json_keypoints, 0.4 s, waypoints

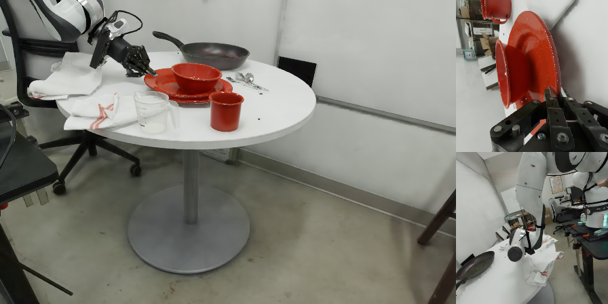R 634 -7 40, 29 -83 -48, -17 45 -88, 7. Camera -1 -801 357, 70 50 -52, 62 -78 7
{"arm": {"points": [599.6, 92.1, 98.1, 636.6, -13.2, 51.9, 632.1, -0.8, 28.1]}}

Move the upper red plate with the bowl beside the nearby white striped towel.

{"arm": {"points": [596.8, 96.9, 99.7, 634.0, -10.5, 60.1, 631.3, -2.9, 41.8]}}
